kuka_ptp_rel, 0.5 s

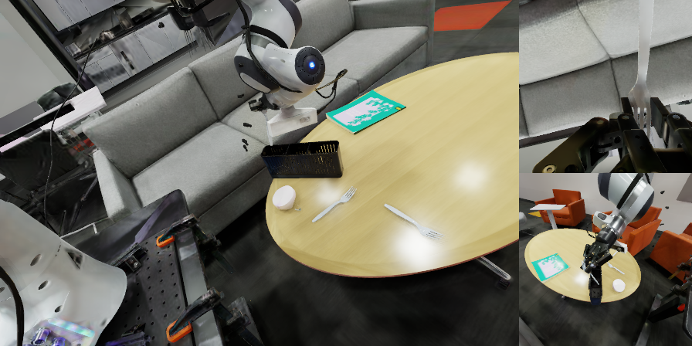R joints 23 45 -7 -107 89 118 -135, 549 355 262, -6 86 -51, -98 5 20, 24. Camera 321 -388 618, 13 79 -60, 85 -40 -33

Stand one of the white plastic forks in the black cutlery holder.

PTP_REL {A1 -0.07, A2 0.46, A3 0.12, A4 0.59, A5 -0.23, A6 -0.53, A7 -0.15}
GRIP(0.0)
